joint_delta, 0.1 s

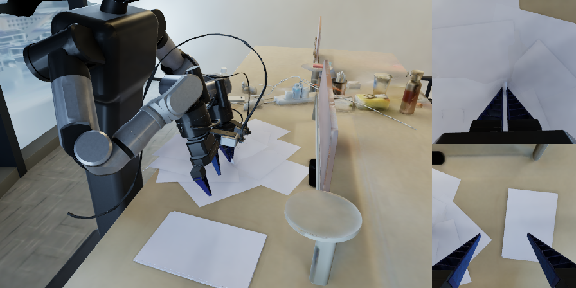R joints -35 -38 27 -127 -36 109 -37, 364 -172 146, 37 1 -93, 2 -100 0, 103. L joints -17 43 -33 -116 33 78 71, 332 175 18, 30 -16 -94, -48 -87 -1, 8. Camera 581 -944 694, -23 85 -47, 96 26 0

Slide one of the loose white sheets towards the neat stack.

L497504506482508518493492
